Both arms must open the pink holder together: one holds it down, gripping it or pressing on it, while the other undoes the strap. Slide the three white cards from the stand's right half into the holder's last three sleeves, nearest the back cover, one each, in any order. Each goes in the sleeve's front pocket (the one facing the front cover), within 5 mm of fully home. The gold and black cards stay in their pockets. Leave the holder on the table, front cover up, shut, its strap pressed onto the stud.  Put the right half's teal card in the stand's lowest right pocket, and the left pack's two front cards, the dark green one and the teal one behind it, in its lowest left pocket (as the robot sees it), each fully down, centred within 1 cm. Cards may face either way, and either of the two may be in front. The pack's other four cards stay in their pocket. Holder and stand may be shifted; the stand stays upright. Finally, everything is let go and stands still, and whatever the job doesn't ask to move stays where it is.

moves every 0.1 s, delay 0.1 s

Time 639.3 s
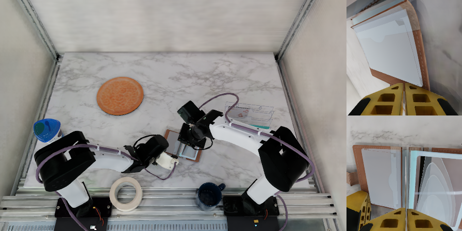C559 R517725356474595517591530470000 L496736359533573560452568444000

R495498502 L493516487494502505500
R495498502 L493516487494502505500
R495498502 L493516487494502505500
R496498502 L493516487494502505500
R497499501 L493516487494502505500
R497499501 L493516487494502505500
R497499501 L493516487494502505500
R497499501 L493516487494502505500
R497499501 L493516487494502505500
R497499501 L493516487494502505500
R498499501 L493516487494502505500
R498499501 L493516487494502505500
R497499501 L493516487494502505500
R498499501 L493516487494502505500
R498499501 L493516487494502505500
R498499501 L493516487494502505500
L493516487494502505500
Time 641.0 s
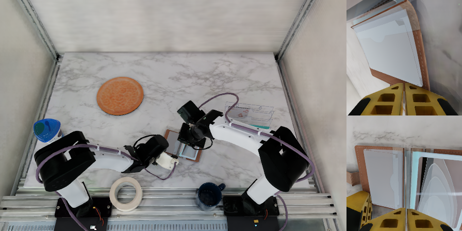C559 R516725357473595518591531471000 L496736359533573560452568444000

L493516487494502505500
L493516487494502505500
L493516487494502505500
R501498499 L493516487494502505500
R501497499 L493516487494502505500
R501496499499500501500 L493516487494502505500
R502495499 L493516487494502505500
R503496498501500506500 L493516487494502505500
R504497497503500511500 L493516487494502505500
R504498497504500515500 L493516487494502505500
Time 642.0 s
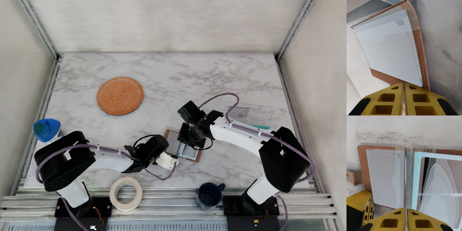C559 R516725356471594518590533471000 L496736359533573560452568444000

R502497502505500517500 L493516487494502505500
R499497504506499518500 L493516487494502505500
R498497504506498519500 L493516487494502505500
R498497504507498519500 L493516487494502505500
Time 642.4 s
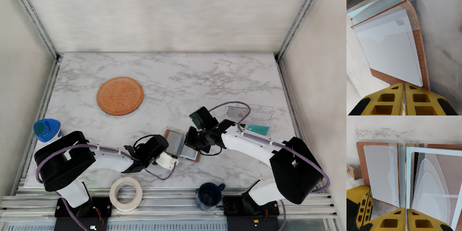C559 R519726354459588522584546471001 L496736359533573560452568444000

R497497504507498519500 L493516487494502505500
R497497504508498519500 L493516487494502505500
R497497504508498519500 L493516487494502505500
R495496505506498514500 L493516487494502505500
